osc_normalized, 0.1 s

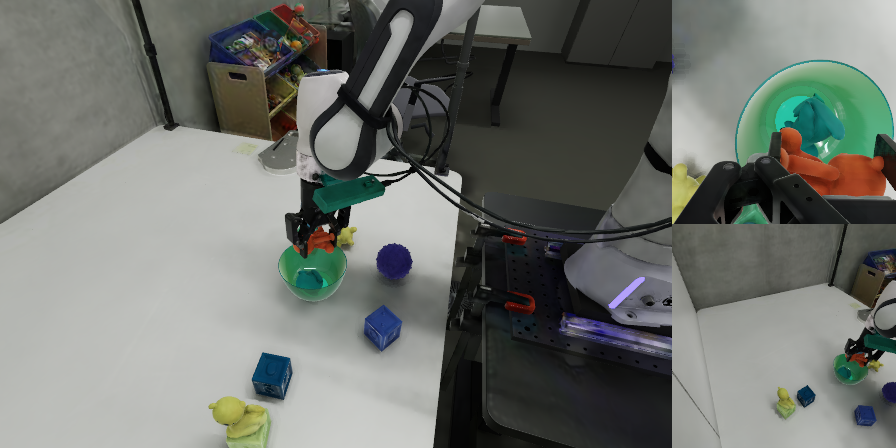R 538 52 133, 0 18 -98, 60 78 14, 69. Camera 347 554 663, 22 -73 -65, -96 -29 0

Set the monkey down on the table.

[-0.029, 0.059, 0.024, -0.019, -0.037, 0.092, 0.32]
